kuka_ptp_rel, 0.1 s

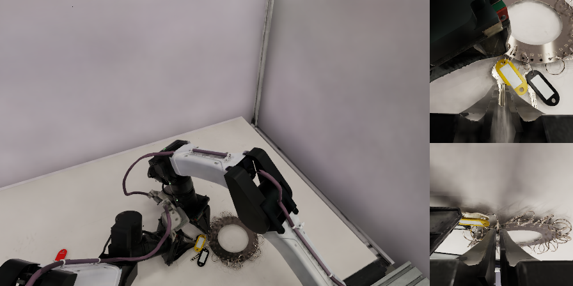R joints 24 139 116 -80 1 -10, 353 -158 30, -17 -10 -98, 55 -84 -1, 6. L joints -40 129 66 40 42 14, 338 -111 23, 8 -94 -33, -99 -10 2, 6. Camera -33 0 714, 67 -33 -66, -44 -90 0

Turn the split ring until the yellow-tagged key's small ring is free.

R: GRIP(0.0)
L: PTP_REL {A1 -0.02, A2 -0.06, A3 -0.04, A4 -0.02, A5 -0.01, A6 -0.01}
L: GRIP(0.0)
